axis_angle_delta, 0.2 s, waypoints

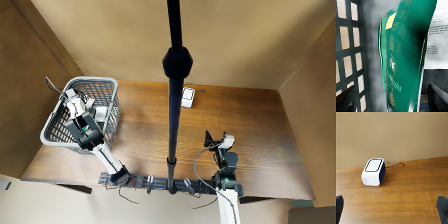R 246 -229 191, 99 12 -5, 11 -98 -19, 102. L 337 544 110, 23 20 -95, -1 -98 -21, 67. Camera -147 15 979, 54 3 -84, 8 -100 1

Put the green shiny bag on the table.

right position: 0.0 0.0 0.0
left position: -0.6 -0.4 -1.6; rotation: -0.55 0.84 0.00 1.8; gripper: 6.6
